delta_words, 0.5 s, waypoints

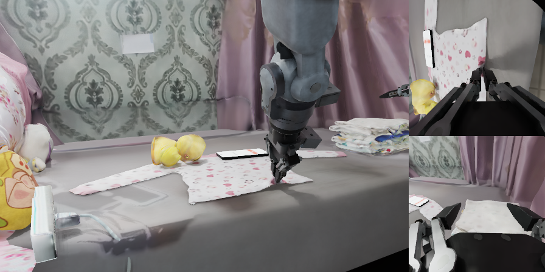R 602 81 1031, -53 30 79, 83 -1 56, 98. L 164 240 685, 4 83 55, 35 51 -79, 9. Camera 263, 0 20 98, 100 1 0

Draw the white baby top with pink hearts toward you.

L right 1 down 1 near 2 tipaway 0 close 9
